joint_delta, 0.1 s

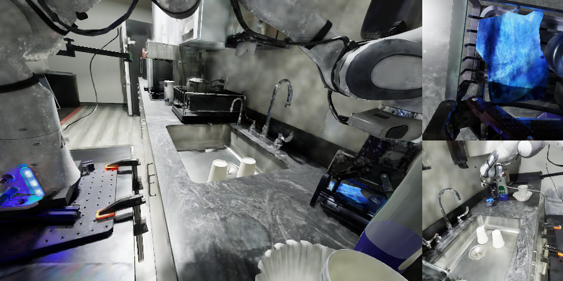R joints -12 51 -23 -75 24 121 111, 659 -346 57, 3 6 -100, 46 -89 -4, 81. Camera 205 -476 299, 42 82 -39, 90 -41 11

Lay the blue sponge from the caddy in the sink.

R497510503510503498500499
